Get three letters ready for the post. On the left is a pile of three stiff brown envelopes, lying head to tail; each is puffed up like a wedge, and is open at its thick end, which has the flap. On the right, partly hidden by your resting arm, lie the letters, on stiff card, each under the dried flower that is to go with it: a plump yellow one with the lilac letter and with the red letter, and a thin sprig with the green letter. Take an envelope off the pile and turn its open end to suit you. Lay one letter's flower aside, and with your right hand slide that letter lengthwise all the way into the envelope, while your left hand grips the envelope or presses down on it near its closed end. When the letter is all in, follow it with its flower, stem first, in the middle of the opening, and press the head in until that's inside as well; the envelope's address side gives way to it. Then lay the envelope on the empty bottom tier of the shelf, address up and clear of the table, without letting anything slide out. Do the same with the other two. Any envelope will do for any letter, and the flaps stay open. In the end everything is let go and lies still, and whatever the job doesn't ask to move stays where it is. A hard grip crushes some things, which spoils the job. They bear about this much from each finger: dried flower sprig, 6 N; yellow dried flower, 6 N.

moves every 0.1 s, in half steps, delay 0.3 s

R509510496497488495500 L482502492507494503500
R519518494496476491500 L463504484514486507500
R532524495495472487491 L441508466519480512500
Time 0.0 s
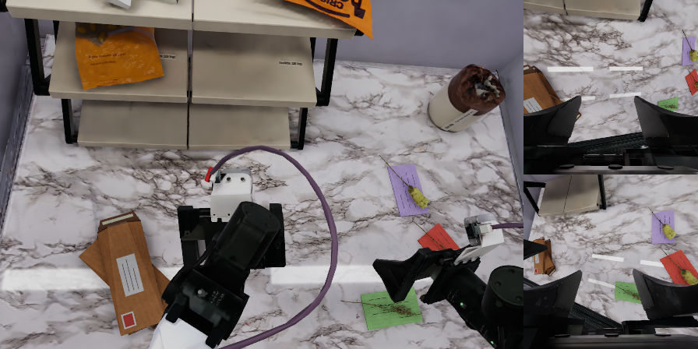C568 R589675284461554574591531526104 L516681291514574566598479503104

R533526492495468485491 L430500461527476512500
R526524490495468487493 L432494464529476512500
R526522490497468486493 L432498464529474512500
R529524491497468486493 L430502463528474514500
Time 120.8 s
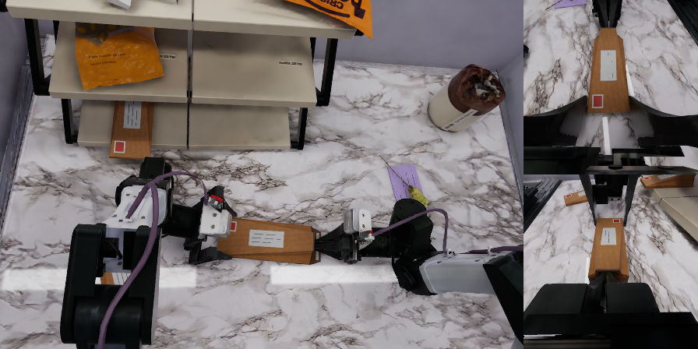C568 R554712295403523501501498600000 L520712298594532494493500400080

R490500509 L497500503502500508490
R490500509 L497500503502500508490
R512506499497500488500 L497500503502500508490
R535514490496498480500 L497500503502500508490
R561506488494498475514 L497500503502500508490
R583500485491502471505 L497500503500500508490
R593482487489502472507 L497500503502500508490
R591468485492502475500 L497500503502500508490
R583448487499500478508 L497500503502500508490
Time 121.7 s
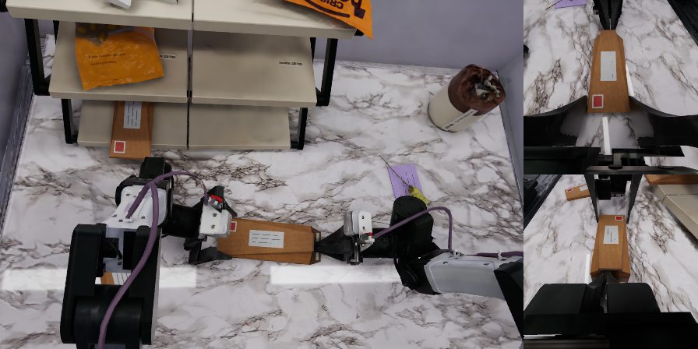C568 R558712294405530499499499600009 L520712298594532494493500400080

R577432497506498482506 L497500503500500508490
R582432516511500487513 L497500503502500508490
R587438530514502491509 L497500503502500508490
R582450526515504493507 L497500503502500508490
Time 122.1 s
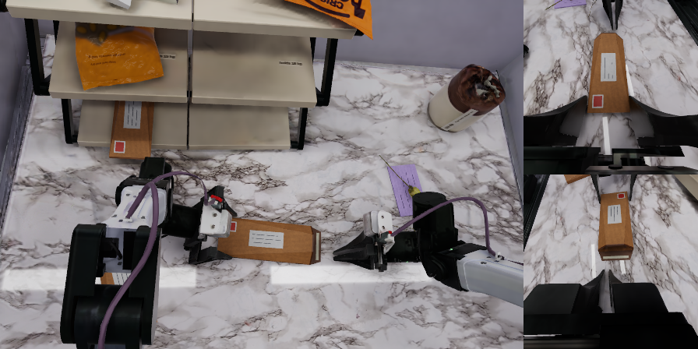C568 R571710290409542498501508600010 L520712298594532494493500400080

R583460524513504493510 L497500503502500508490
R582460526513506495510 L497500503502500508490
R588456537516508496507 L497500503502500508490
R565458534516504498500 L497500503500500508490
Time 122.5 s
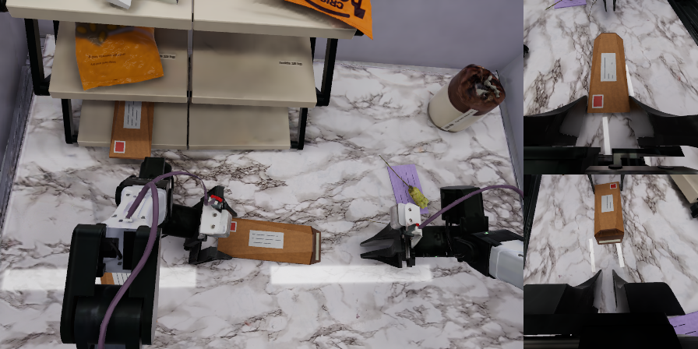C568 R584707293412547501506508599021 L520712298594532494493500400080

R564464530516504496509 L497500503502500508490
R568470530514504497509 L497500503502500508490
R584476534511508495507 L497500503502500508490
R571478533509508496500 L497500503500500508490
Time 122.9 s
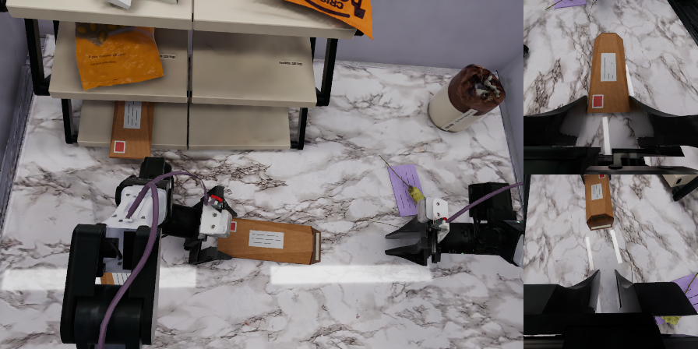C568 R596704297413549507511506599030 L520712298594532494493500400080

R564478530509506496509 L497500503502500508490
R555478524509504496509 L497500503502500508490
R556476528510506498506 L497500503502500508490
R558478530510508498500 L497500503502500508490
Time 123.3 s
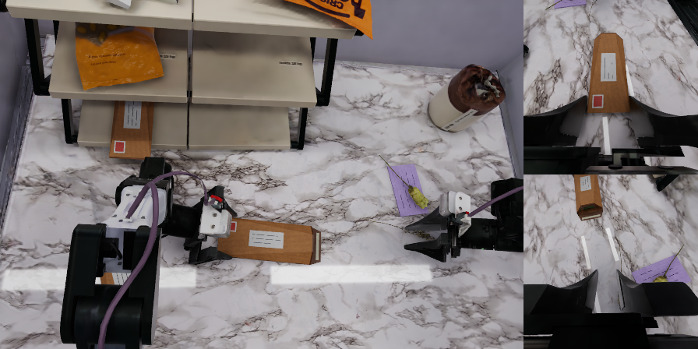C568 R606704300415551512517505598038 L520712298594532494493500400080

R549476526510506498500 L497500503502500508490
R538476524510504498500 L497500503500500508490
R532476523510502498500 L497500503500500508490
R530476522510504498500 L497500503502500508490
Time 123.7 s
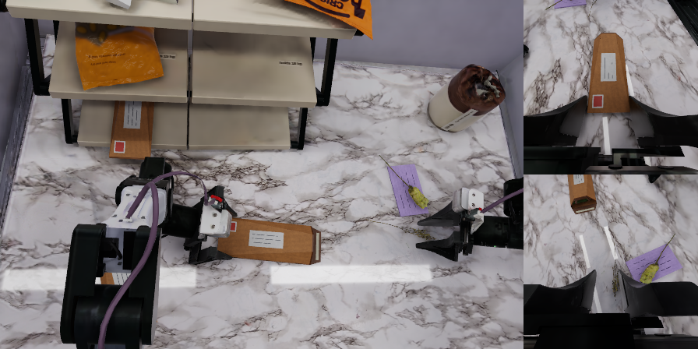C568 R613704302416552515520504598044 L520712298594532494493500400080

R530478524510504498500 L497500503502500508490
R530478522510504498500 L497500503502500508490
R530476524510504498500 L497500503502500508490
R528476522510504498500 L497500503502500508490
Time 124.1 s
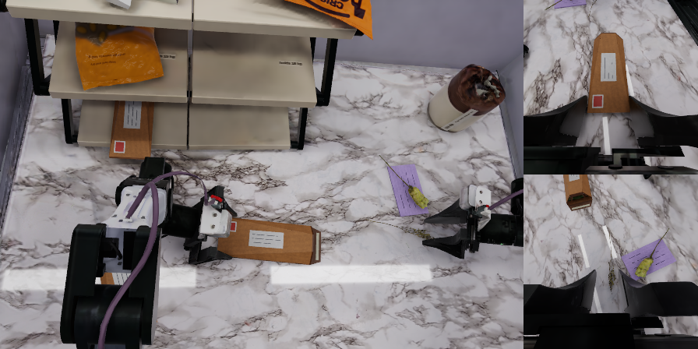C568 R616704304416552516522504598044 L520712298594532494493500400080

R521476520510502498500 L497500503502500508490
R516476517510502500500 L497500503500500508490
R514476515508500500500 L497500503502500508490
R514476515508500500500 L497500503502500508490
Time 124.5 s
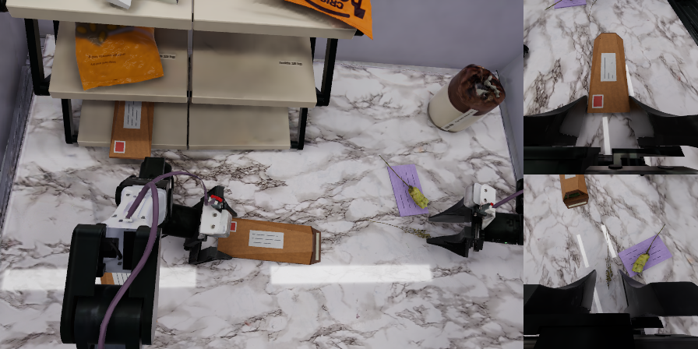C568 R618704305417553518523504597044 L520712298594532494493500400080

R514476517508500500500 L497500503502500508490
R511480514508502500500 L497500503502500508490
R504486507 L497500503502500508490
R498492502 L497500503502500508490
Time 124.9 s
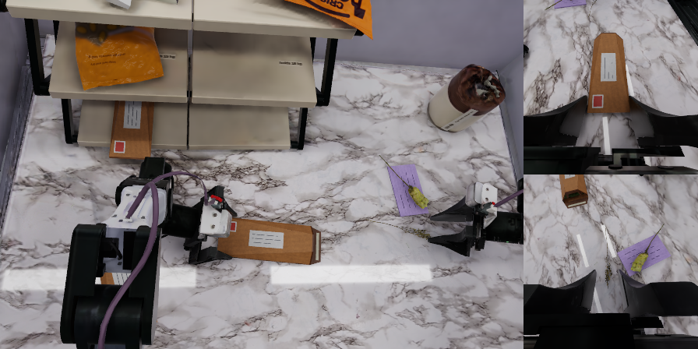C568 R619703306417553518523502597044 L520712298594532494493500400080

R496492501 L497500503502500508490
R498492500 L497500503502500508490
R496492501 L497500503500500508490
R496492501 L497500503502500508490
R498492500 L497500503502500508490
R498492500 L497500503502500508490
R498494500 L497500503502500508490
R498494500 L497500503502500508490
L497500503502500508490
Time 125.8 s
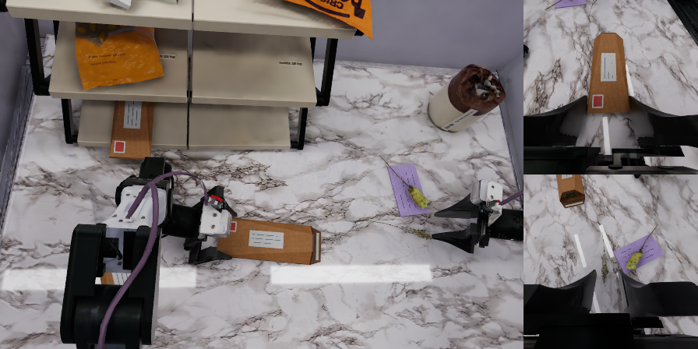C568 R620702307417553520524501597044 L520712298594532494493500400080

L497500503502500508490
L497500503502500508490
L497500503500500508490
R497516495502494500500 L497500503502500508490
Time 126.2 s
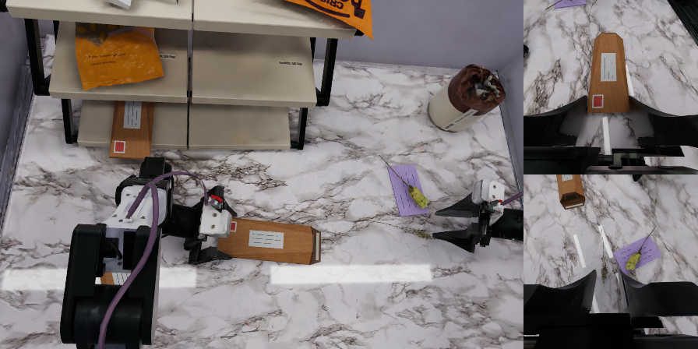C568 R620701307417552520524500597044 L520712298594532494493500400080

R496530491503490497500 L497500503502500508490
R495544489503490497500 L497500503502500508490
R495556489500492500500 L497500503502500508490
R498554492 L497500503502500508490
R500554498 L497500503502500508490
R500548498 L497500503502500508490
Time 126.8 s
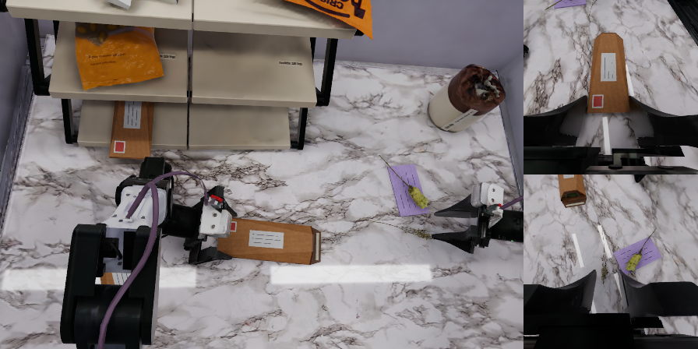C568 R620702306417552519521497598044 L520712298594532494493500400080

R500544498 L497500503502500508490
R500540498 L497500503502500508490
R499540496 L497500503502500508490
R497540495494498501500 L497500503502500508490
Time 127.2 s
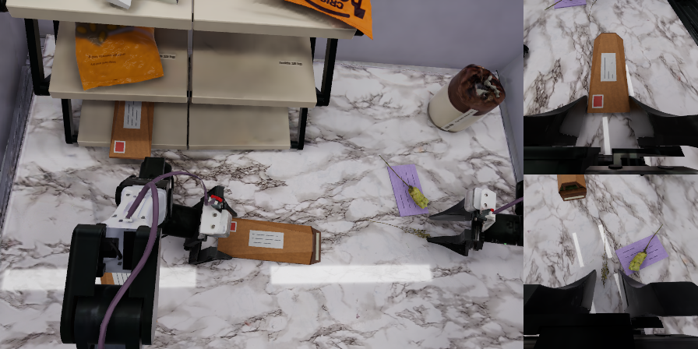C568 R620707306417552519520497598044 L520712298594532494493500400080

R496542493492498502500 L497500503502500508490
R496542491492498502500 L497500503500500508490
R498536492494500501500 L497500503500500508490
R498530492 L497500503502500508490
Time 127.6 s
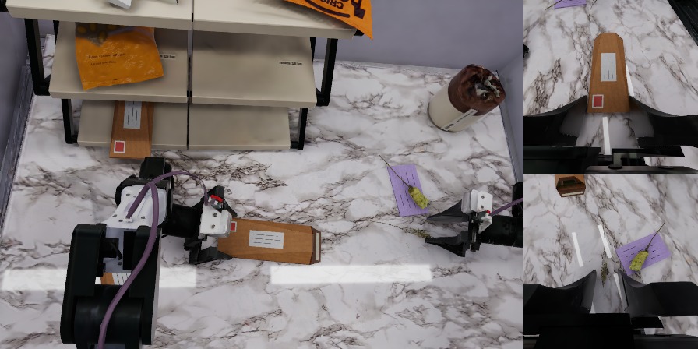C568 R620709306417552518520497598044 L520712298594532494493500400080

R499526494 L497500503502500508490
R497522497 L497500503502500508490
R497522495 L497500503502500508490
R497522495494498501500 L497500503502500508490
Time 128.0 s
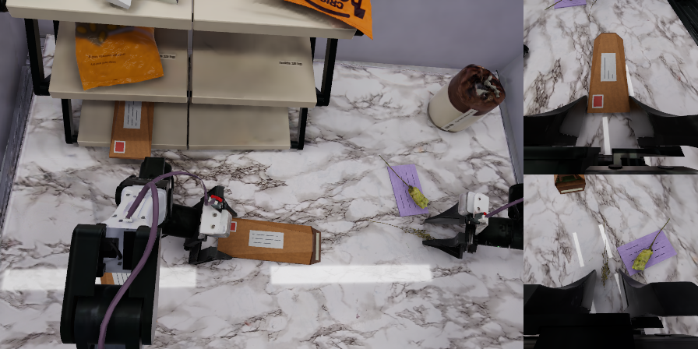C568 R620711305417552518520497598044 L520712298594532494493500400080

R499520494494500501500 L497500503502500508490
R499514494 L497500503500500508490
R500506498 L497500503500500508490
R502506498 L497500503502500508490
